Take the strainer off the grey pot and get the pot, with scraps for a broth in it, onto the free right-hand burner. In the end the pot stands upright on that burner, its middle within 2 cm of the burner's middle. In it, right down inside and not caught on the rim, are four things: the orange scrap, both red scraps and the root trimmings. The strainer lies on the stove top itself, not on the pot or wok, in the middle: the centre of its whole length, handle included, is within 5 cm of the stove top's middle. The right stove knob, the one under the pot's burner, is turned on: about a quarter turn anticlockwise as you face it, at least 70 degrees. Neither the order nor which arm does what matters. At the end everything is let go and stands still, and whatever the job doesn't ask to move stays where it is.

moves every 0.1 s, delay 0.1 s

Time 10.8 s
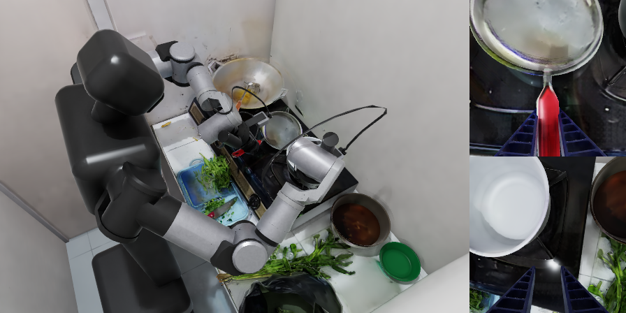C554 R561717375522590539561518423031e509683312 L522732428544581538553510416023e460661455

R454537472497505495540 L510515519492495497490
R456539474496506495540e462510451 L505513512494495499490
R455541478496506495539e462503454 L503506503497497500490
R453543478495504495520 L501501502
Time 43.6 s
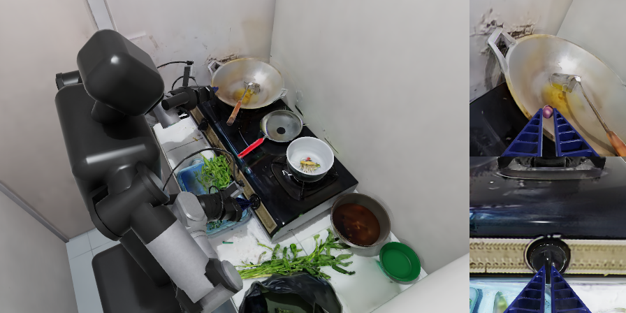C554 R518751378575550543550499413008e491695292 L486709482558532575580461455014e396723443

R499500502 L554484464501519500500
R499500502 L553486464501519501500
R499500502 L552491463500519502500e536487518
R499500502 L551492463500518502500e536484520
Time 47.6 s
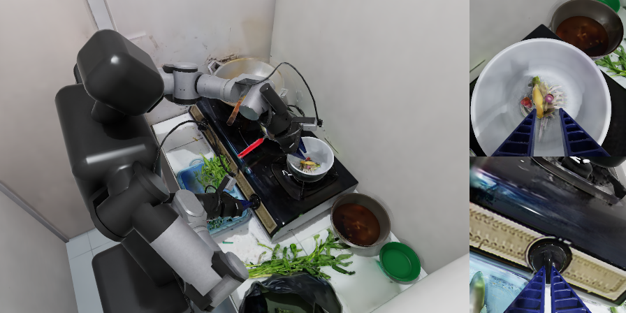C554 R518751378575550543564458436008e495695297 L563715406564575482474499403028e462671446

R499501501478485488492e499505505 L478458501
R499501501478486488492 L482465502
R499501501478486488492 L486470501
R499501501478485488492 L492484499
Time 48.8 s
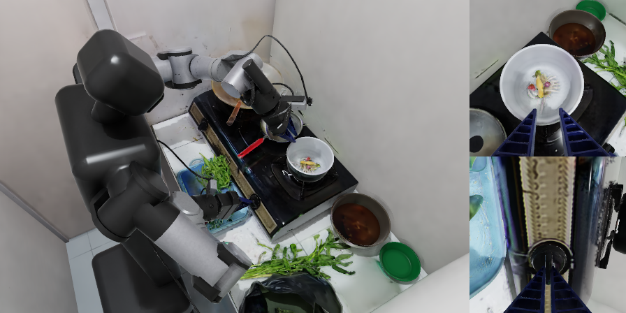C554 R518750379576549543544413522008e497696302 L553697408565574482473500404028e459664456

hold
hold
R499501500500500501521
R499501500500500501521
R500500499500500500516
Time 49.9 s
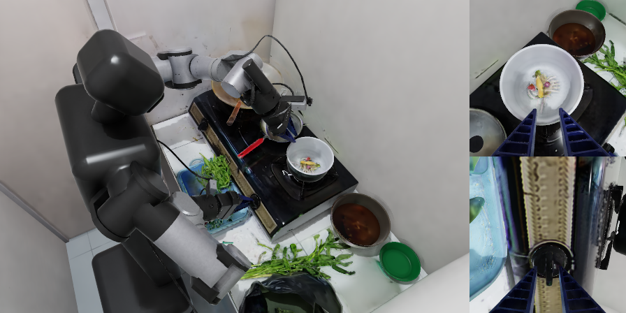C554 R517750378575550544545413522027e497695300 L553697408565574482473500404028e459664456

R499483473
R508484470e494471465
R512487474e493472468
R511490480
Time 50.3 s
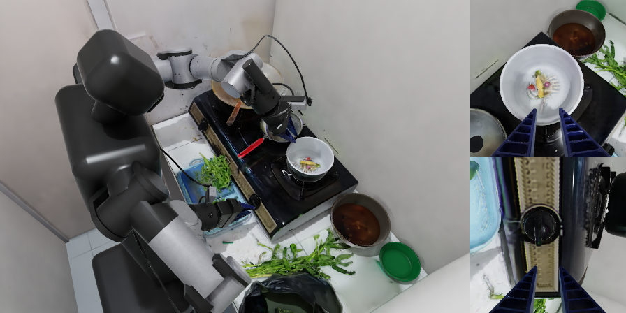C554 R519744367575550543545413522027e496687291 L553697408565574482473500404028e459664456

R507494491
R502497498
R500498502
R500498501
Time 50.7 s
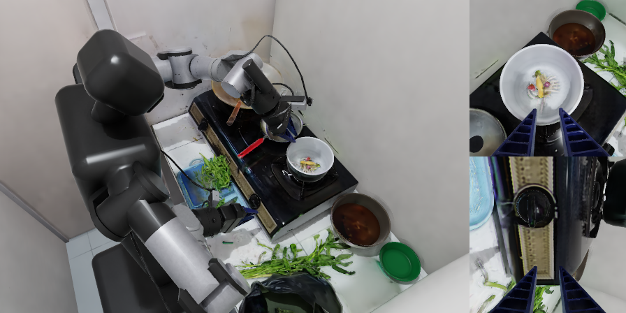C554 R521742363575550543545413522027e495681286 L553697408565574482473500404028e459664456

hold
hold
hold
hold
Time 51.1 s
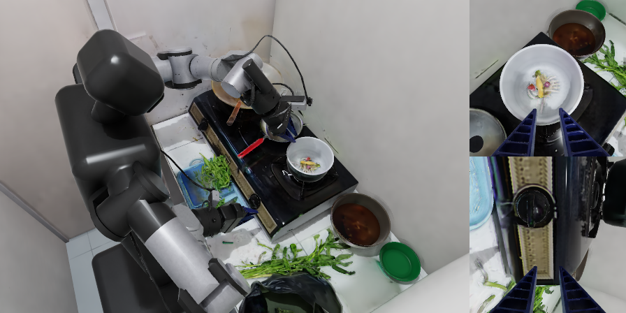C554 R521742363575550543545413522027e495681286 L553697408565574482473500404028e459664456

hold
hold
hold
hold
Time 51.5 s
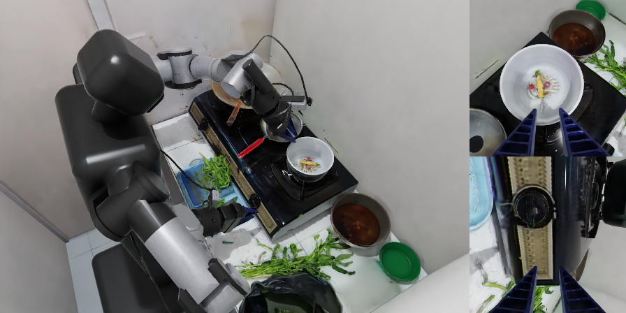C554 R521742363575550544545413522027e495681286 L553697408565574482473500404028e459664456

hold
hold
hold
hold
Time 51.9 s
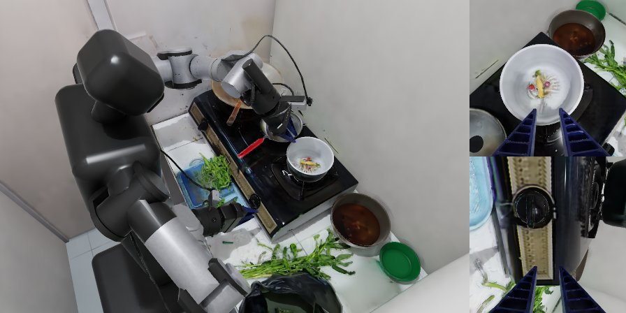C554 R521742363575550544545413522027e495681286 L553697408565574482473500404028e459664456

done
